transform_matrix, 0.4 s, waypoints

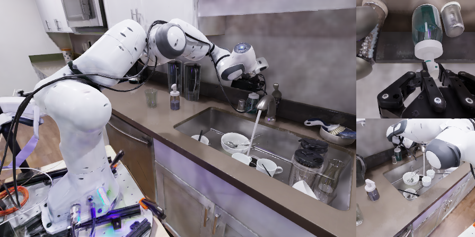R 919 25 151, 69 11 -72, -16 99 0, 23. Camera -22 -492 468, 53 71 -46, 80 -60 -1
matrix: -0.707 -0.156 0.690 0.919 -0.112 0.988 0.108 0.025 -0.699 -0.001 -0.715 0.151; gripper: 0.023

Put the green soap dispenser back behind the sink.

matrix: -0.717 -0.145 0.682 0.921 -0.109 0.989 0.097 0.018 -0.689 -0.005 -0.725 0.142; gripper: 0.000
